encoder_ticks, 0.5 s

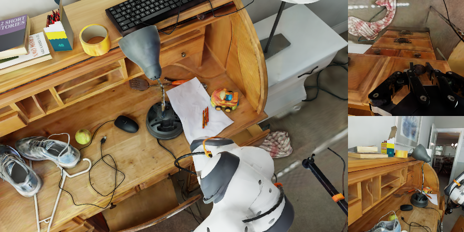R joints -69 54 25 -122 40 191 -108, 384 -401 38, 30 -8 -95, -16 98 -13, 31. Camera 32 -61 1311, 46 -16 -87, -33 -94 0
1267,2657,2330,656,2506,4220,825,31

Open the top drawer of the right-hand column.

1158,2621,2328,565,2472,4242,778,0
